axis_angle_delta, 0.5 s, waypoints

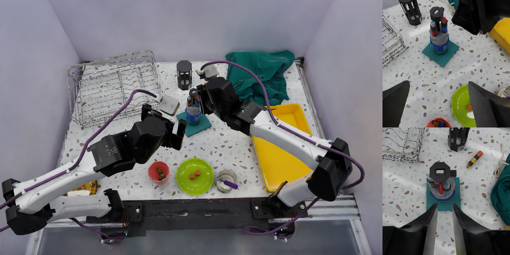R 338 -30 246, 80 35 -48, 41 -91 1, 21. L 207 79 292, 82 -41 -41, -46 -89 -3, 81. Camera -178 23 961, 49 -1 -87, -3 -100 0

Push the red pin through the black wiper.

right position: -5.2 -2.2 2.4; rotation: 0.45 -0.87 -0.22 16.0; gripper: 2.2
left position: 5.2 -3.4 -1.1; rotation: 0.15 0.20 -0.97 21.0; gripper: 8.2
